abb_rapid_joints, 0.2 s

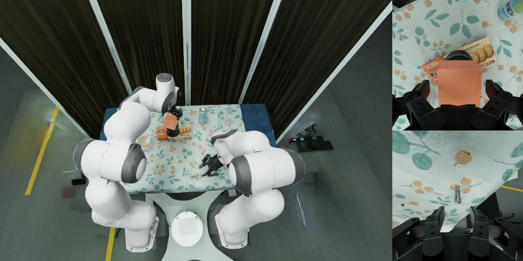R joints 31 -2 -25 -165 64 130 -24, 254 -96 72, -21 68 -70, -95 -30 0, 40. L joints -8 7 -10 -120 2 127 -43, 543 88 219, 0 1 -100, -35 -94 -1, 85. Camera -106 -23 1238, 47 -3 -88, -3 -100 2
T_ROB_R: MoveAbsJ [31.0,-1.9,-25.0,-165.3,64.0,130.3,-23.6], vmax, fine, tool0;
T_ROB_R: g_MoveTo 40.1;
T_ROB_L: MoveAbsJ [-7.7,7.5,-9.6,-119.7,2.0,127.0,-42.6], vmax, fine, tool0;
T_ROB_L: g_MoveTo 84.7;

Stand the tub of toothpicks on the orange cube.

T_ROB_R: g_MoveTo 40.3;
T_ROB_L: MoveAbsJ [-6.9,0.9,-8.9,-121.1,0.2,122.0,-39.9], vmax, fine, tool0;
T_ROB_L: g_MoveTo 84.8;
